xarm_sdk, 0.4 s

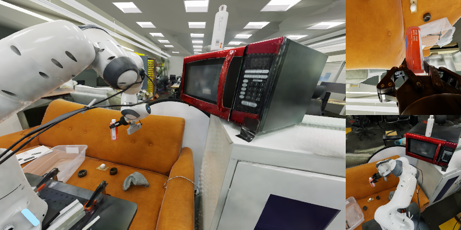R 607 126 401, 8 85 -52, -99 13 5, 51. Camera -120 -463 817, 92 18 -34, 22 -97 7
arm.set_servo_cartesian([607.2, 125.5, 401.1, 175.0, 58.3, -101.5])
arm.set_gripper_position(500)

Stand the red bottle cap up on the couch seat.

arm.set_servo_cartesian([489.1, 157.9, 317.1, 177.3, 59.9, -82.7])
arm.set_gripper_position(112)
